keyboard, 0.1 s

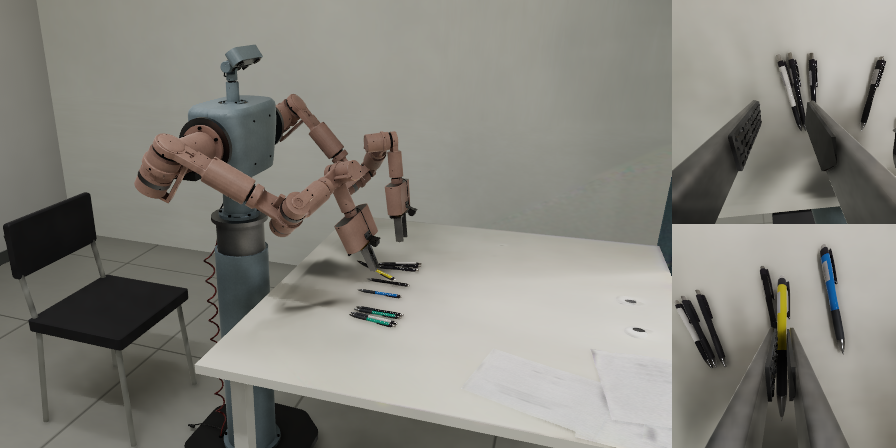R 118 787 1773, 39 92 -1, -52 21 -83, 8. L 221 752 1944, 11 99 -12, -35 -8 -93, 42. Camera 852, 0 34 94, 100 0 0

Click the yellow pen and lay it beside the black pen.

R> d7 f9 s11 k5 q3 l3 x8 L> x1
